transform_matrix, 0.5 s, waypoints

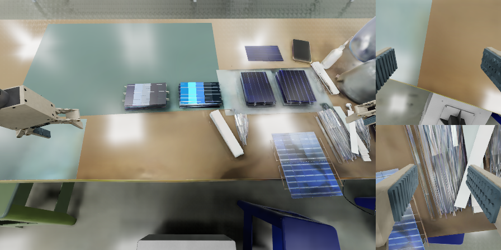R 640 -546 95, 9 0 -100, -15 -99 -1, 47. L 580 337 134, 16 6 -98, 34 -94 0, 76. Base. Head 0 62. Camera 382 0 542, 47 0 -88, 0 -100 1
right matrix: 0.985 -0.149 0.090 0.640 -0.149 -0.989 0.001 -0.546 0.089 -0.014 -0.996 0.095; gripper: 0.047
left matrix: 0.926 0.339 0.164 0.580 0.334 -0.941 0.058 0.337 0.174 0.001 -0.985 0.134; gripper: 0.076
base: 0.000 0.000 0.000
head: 0.000 1.081

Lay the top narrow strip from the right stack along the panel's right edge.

right matrix: 0.939 -0.344 -0.002 0.641 -0.344 -0.939 -0.004 -0.601 0.000 0.004 -1.000 0.075; gripper: 0.040
left matrix: 0.927 0.338 0.164 0.580 0.333 -0.941 0.057 0.337 0.174 0.001 -0.985 0.134
head: 0.000 1.079
